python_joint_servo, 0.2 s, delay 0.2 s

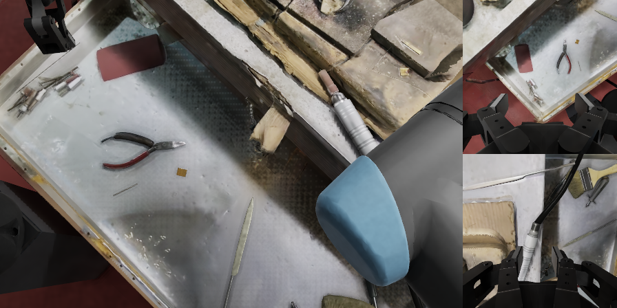R joints -190 -96 107 -100 -90 82, 454 -170 334, -1 -1 -100, -100 3 1, 37. L joints -203 -117 116 -88 -89 17, 325 240 368, 0 1 -100, -65 -76 -1, 85. Camera 246 -93 950, 14 12 -98, 67 -74 0
right.servo_j([-3.311, -1.678, 1.866, -1.750, -1.575, 1.435])
right.gripper.move(0.037)
left.servo_j([-3.547, -2.050, 2.029, -1.544, -1.561, 0.304])
left.gripper.move(0.085)

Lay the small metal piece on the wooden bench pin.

right.servo_j([-3.477, -1.782, 1.886, -1.672, -1.575, 1.269])
